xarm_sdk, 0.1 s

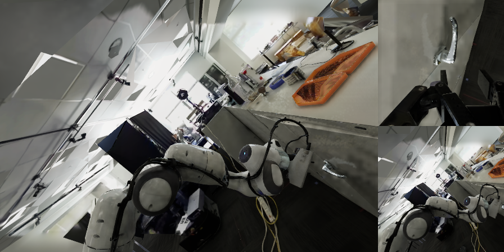R 741 -125 -219, 49 -4 -87, -72 53 -44, 46. Camera 230 -533 344, 54 84 -8, 52 -40 -76
arm.set_servo_cartesian([740.8, -124.6, -218.6, -153.2, 13.4, -119.6])
arm.set_gripper_position(448)

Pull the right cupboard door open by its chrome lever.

arm.set_servo_cartesian([740.7, -125.1, -220.7, -153.2, 13.3, -119.7])
arm.set_gripper_position(443)
